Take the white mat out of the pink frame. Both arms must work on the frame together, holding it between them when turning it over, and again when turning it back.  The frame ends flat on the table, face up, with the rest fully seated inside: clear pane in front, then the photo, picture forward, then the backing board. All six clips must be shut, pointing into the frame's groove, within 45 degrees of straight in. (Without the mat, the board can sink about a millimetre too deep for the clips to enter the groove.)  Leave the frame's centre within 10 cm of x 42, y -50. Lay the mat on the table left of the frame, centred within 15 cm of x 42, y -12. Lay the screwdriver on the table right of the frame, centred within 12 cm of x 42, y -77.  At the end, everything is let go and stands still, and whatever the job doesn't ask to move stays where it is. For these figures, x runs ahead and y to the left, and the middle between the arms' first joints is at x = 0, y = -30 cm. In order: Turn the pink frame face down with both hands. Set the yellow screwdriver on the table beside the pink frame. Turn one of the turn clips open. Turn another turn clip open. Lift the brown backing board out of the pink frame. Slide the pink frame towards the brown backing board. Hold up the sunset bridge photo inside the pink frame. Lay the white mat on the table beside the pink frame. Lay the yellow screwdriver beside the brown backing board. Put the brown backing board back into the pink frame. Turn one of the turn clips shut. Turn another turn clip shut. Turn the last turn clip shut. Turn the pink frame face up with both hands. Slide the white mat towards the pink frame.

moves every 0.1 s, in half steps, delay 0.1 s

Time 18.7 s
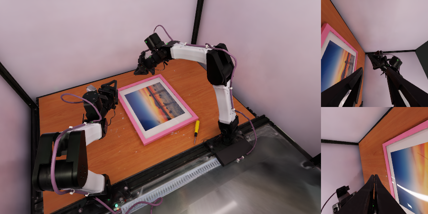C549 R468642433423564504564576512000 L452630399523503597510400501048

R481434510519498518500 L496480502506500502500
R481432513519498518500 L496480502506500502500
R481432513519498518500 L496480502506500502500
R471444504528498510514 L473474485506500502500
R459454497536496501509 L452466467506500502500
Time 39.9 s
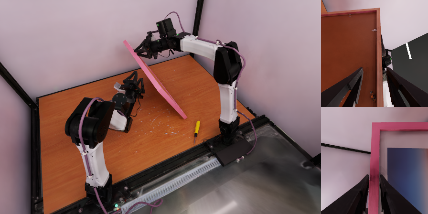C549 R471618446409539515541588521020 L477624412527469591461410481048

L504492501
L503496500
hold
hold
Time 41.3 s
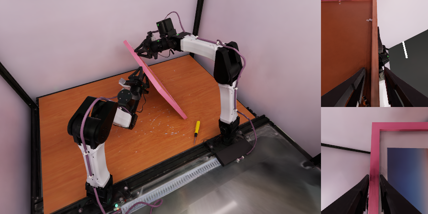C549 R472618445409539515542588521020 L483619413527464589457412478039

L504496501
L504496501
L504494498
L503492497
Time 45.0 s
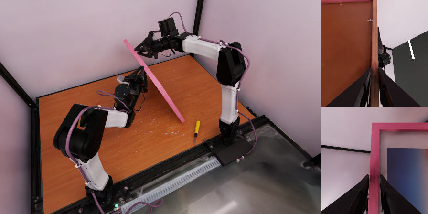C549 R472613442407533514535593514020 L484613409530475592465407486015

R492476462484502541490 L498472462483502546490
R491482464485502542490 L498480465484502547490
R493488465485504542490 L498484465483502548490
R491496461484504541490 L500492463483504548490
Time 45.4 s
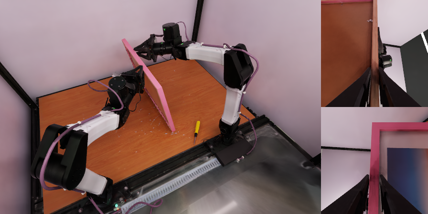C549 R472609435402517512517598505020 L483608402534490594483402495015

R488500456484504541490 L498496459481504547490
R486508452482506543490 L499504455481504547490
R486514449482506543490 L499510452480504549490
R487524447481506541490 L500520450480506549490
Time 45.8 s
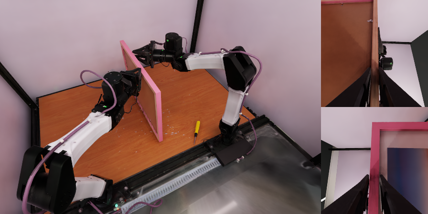C549 R470609427401499512498600496020 L482607395535505594502400505015

R487532447481508541490 L501526452479506547490
R487544450481508541490 L502538454479506547490
R486550454481508539490 L502544460480506546490
R488548464484508531490 L504544470483506538490
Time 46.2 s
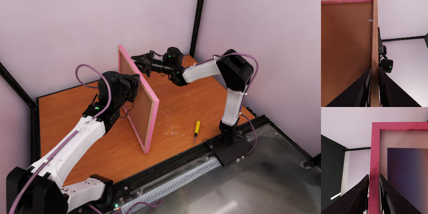C549 R468611419403481513479597488020 L480608386533520592521403513015

R493548474485508524490 L506542477484506531490
R497546479487508518490 L510540482487506525490
R497546482488506514490 L510538488486506522490
R499544486490506512490 L511536491487508518490
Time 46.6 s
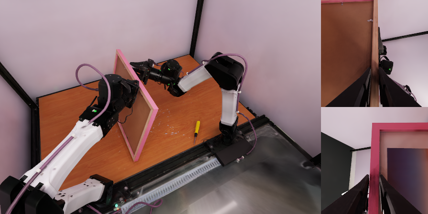C549 R467615414406469515467593483020 L479612382530528591533407518015

R497544487489506509490 L511534491489508517490
R499544489491506508490 L511534491489508517490
R499544486491506508490 L511534491488508514490
R500544487492506506490 L512534492488508514490
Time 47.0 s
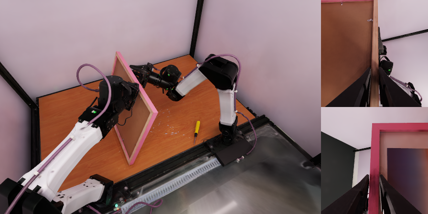C549 R466617412408464516461590480020 L479614380528532590538410520015

R501540490492506504490 L512532495490508512490
R502536494494506500490 L513528497492506509490
R501534496496506499490 L514524499492506506490
R501534498496506499490 L514524502492506506490
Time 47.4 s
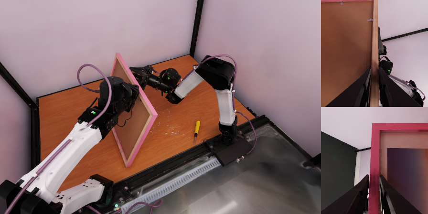C549 R466618411409462517459589479020 L479615379528534590541411521015

R501534498496506499490 L514524502492506506490
R501532498497506497490 L513524503492506506490
R500530500495506496490 L513520503493506505490
R499526502497504495490 L510518503495506503490
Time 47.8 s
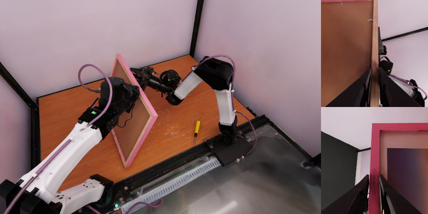C549 R467619410410460518457588479020 L479616378528535589543412522015

R494524500498502493490 L507514504494504500490
R493520499499500492490 L506512502
R493520499499500492490 L504510501
R493518496501498493490 L504510498
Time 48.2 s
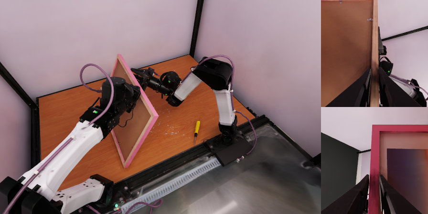C549 R467620411411460521455587478020 L480617379528536589544413522015

R493516496501498493490 L504508498
R493516496502496491490 L503508497
R491516495502496491490 L503508497
R493516496501498493490 L503506497
R493514496501498493490 L503506497
R493514496501498493490 L503506497
R493514496501498493490 L503506497
R493514496501498493490 L503506497
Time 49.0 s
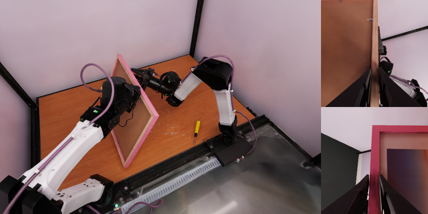C549 R467620411411460522455587478020 L480617379528536589544413522015

R493514496501498493490 L503506497
R493514496501498493490 L503506497
R493514496501498493490 L503506497
R493514496501498493490 L503506497
R493514496501498493490 L503506497
R497510500498498496525 L503506497
R502504501497500497525 L503506497
R528504516496500489523 L503504497
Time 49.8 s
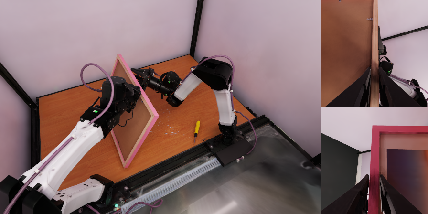C549 R467621412410462523457588478032 L480618379529537588544413522015

R560488525497496487500
R566478524498496490500 L493496502503494497490
R578480529497496485500 L488490505504490495490
R582478527500494482500 L486490507504488495490
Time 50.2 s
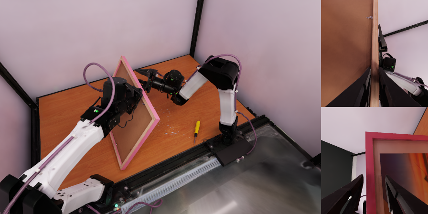C549 R472626414407473523468591475044 L482619378533540586547414522015

R576476522500494484500 L486490507504488495490
R581474521501494483500 L486490507504490495490
R582488517501494477500 L486490507504490495490
R576500512498494477500 L488492505504490495490
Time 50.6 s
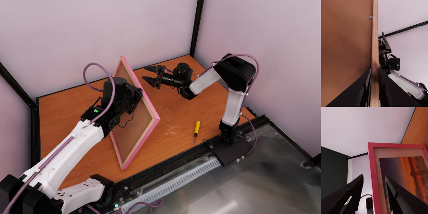C549 R482628418403487522481594473044 L482619378532539586546414522015

R581502516501494474500 L489494504504492498490
R581506516499492470500 L490498502
R575508513499492473500 L493502499
R581510513498494472500 L496504499
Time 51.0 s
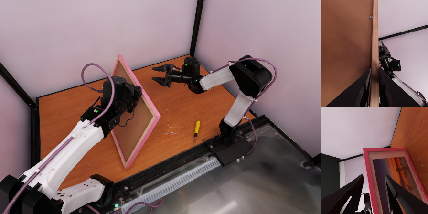C549 R494631421402504520497595470044 L481617379531537588542412522015

R579510512499492470500 L496506499
R571502512501492474500 L497504500
R575494519503494474500 L497504500
R577492517503492471500 L497504500
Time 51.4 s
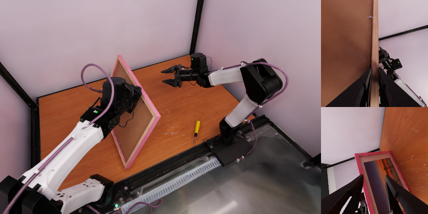C549 R505638423404523518516593466044 L481617379531537588542412522015

R569490514505492475500 L497504500
R577494515503492471500 L497504500
R580502507503490469500 L497504500
R569496505503492474500 L499504502
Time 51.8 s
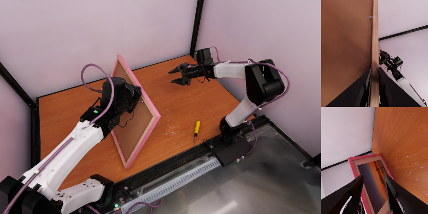C549 R516642426409539515532588465044 L481617379531537588542412522015

R572508495503492469500 L499504502
R572522480498492462500 L499504502
R573528462499494457500 L499504502
R571528453500496456500 L499504502
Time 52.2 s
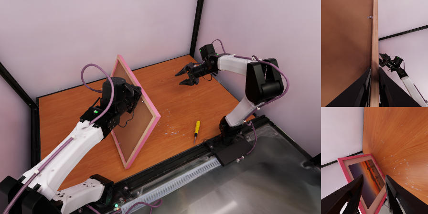C549 R526646424417555509549580466044 L481617379531537588542412522015

R559522455502500463500 L499504502
R551516449505500465500 L499504502
R548518443505502465500 L499504502
R543524439503504466500 L499504502
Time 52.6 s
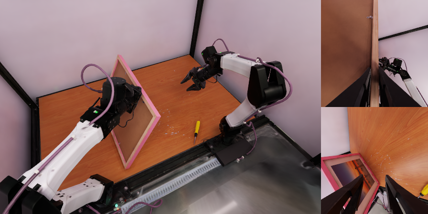C549 R534651416429570506565568467044 L481617379531537588542412522015

R542530434501504464500 L497504500
R546532436501506464500 L497504500
R545532441501506464500
R545534441500508463500
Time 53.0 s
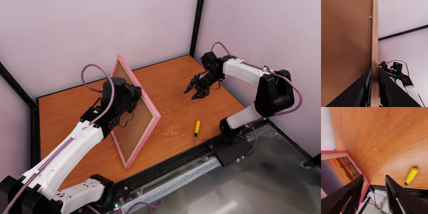C549 R539656404442582502578556471044 L481618379531537588542412522015

R545534441500510463500
R543534445498514465500
R546534445500516463500 L519516511494500510490
R546534445501518462500 L540528521490500518490
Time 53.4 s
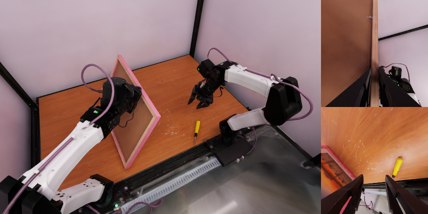C549 R544661392458591499588540475044 L481618379531537588543412522015

R544534448501518464500 L551536527488500524490
R540540458502520463500 L558538530488500527490
R536544476503522466500 L552540528487500525490
R527544486504522467500 L546534526486498522490
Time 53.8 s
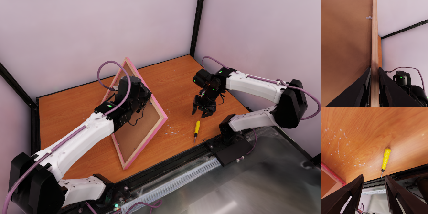C549 R549667381476597496595523479044 L490625382526545585554420526015

R520530501505522478500 L527514520493496512490
R511526512507522482500 L521496518496494505490
R506524518507522485500 L520482517500494497490
R501526517507518488500 L525476521502492494490
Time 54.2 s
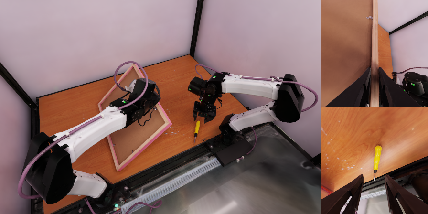C549 R552672377490599495597509478044 L494634384520556580567432531015

R497524519508516491500 L526470522504492493490
R495518522511516496500 L529464519506494490490
R492516522511516496500 L529458519507494488490
R492516522510516498500 L526454519509494486490
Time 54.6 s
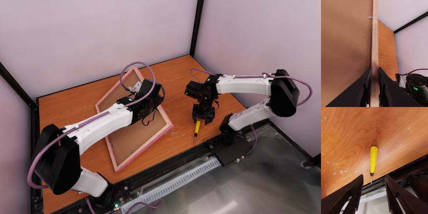C549 R553676377498600494597501478044 L496639385515560578571438534015

R493516520510516498500 L527454520509496486490
R493514520510516498500 L526452522509496486490
R493510518510516501500 L523448519509496484490
R492506519510516501500 L521446518510496482490
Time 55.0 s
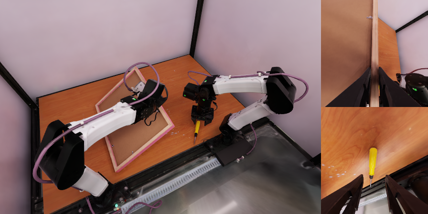C549 R553678377502600494597497478044 L497641386513562577573441535015

R493502518510516503500 L518442515511496481490
R493500518510516503500 L518442515511496481490
R493500518509516505500 L518442515511496481490
R493500518509516505500 L518442515511496481490
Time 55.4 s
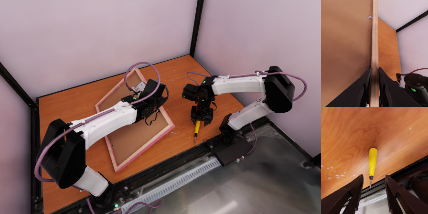C549 R553679377503600495597496477044 L497641386513563577573442535015

R494500516509514505500 L518446515513496482490
R497500513507510504500 L515458513512498486490
R498498509503506503500 L514472509508500491490
R499498504 L512478505508502494490
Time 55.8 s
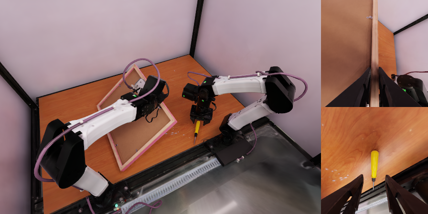C549 R552679379501600498596499472044 L498637387514560579569437536015

L512482505507502495490
L509486505505504497490
L506488505505502497490
L505490504
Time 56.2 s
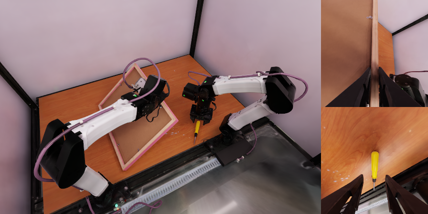C549 R552679379500600498596499471044 L499635388515559580567435536015

L503492503
L500496500
hold
hold
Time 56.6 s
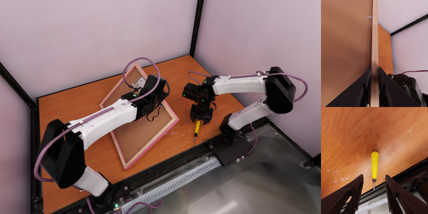C549 R552679379500600498596499471044 L500634388516557580566433534015

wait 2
R499516502
R500528503502500501500
R503538503
R506540500
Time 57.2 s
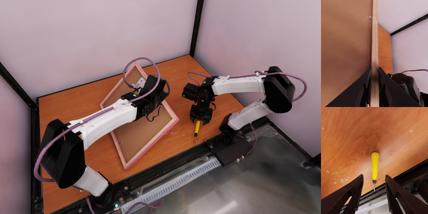C549 R552681380501600498596499470044 L500634388516557580566433534015

R502532501502500501500
R499526502
R499524502
R503526500
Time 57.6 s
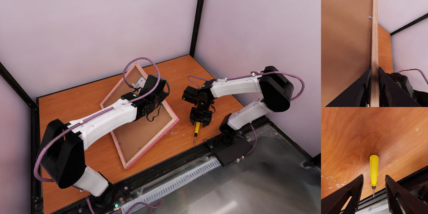C549 R553685380500600498595499470044 L500634388516557580567434534015

R504526498
R504526498
R503520500
R503514500
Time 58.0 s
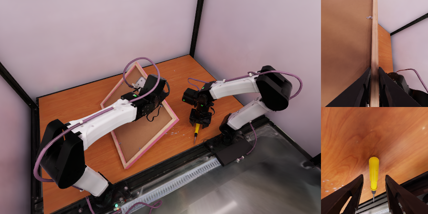C549 R553688380500600498595499470044 L500634388516557580567434534015

R503510500
R504508498 L497504500
R505508497 L497504500
R507508495 L497504500
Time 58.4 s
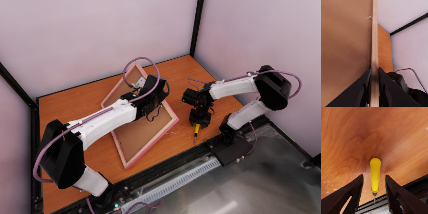C549 R552688380499600499595500470044 L500634388517557580567433533015

R507506495 L497504500
R504504498 L497504500
L500504500
hold
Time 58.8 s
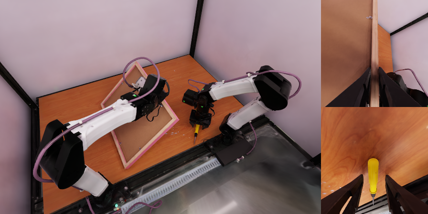C549 R553689380500600499595500470044 L500634388517557580567433533015

L500504500
L497504500
L497504500
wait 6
R500500500498500499460
R500500500498500499460
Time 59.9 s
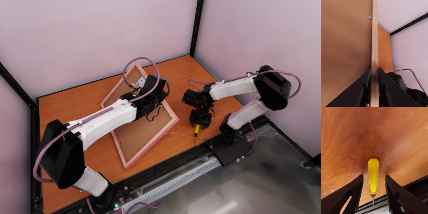C549 R553689380500600499596500470036 L500634388517557580567434533015

R500498500500500500473
R499498502500500500483
R499498502500500500483
R499498502500500500483
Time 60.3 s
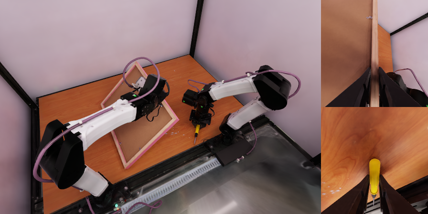C549 R553689380500600498596499470018 L500634388517557580567434533015

R497468503
R496438505
R486426514502494501490
R478426523500486503490
R475454533498472499490
